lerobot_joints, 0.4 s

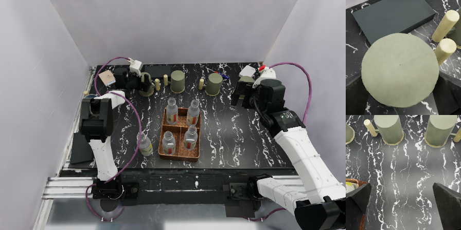R joints 12 63 60 -26 8 12, 343 -249 257, 89 3 -46, -2 -100 -9, 90. L joints -3 121 78 20 25 8, 571 219 91, 82 -46 -35, -47 -88 6, 79. Camera -98 44 853, 50 1 -86, 1 -100 -1
{"right_j1.pos": 12.4, "right_j2.pos": 62.7, "right_j3.pos": 60.4, "right_j4.pos": -25.9, "right_j5.pos": 8.4, "right_j6.pos": 11.6, "right_grip.pos": 99, "left_j1.pos": -2.5, "left_j2.pos": 121.2, "left_j3.pos": 78.4, "left_j4.pos": 20.1, "left_j5.pos": 25.4, "left_j6.pos": 7.6, "left_grip.pos": 87}

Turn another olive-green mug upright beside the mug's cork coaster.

{"right_j1.pos": 12.4, "right_j2.pos": 62.7, "right_j3.pos": 60.4, "right_j4.pos": -25.9, "right_j5.pos": 8.4, "right_j6.pos": 11.6, "right_grip.pos": 99, "left_j1.pos": -2.7, "left_j2.pos": 113.3, "left_j3.pos": 85.1, "left_j4.pos": -3.5, "left_j5.pos": 17.5, "left_j6.pos": -4.8, "left_grip.pos": 41}
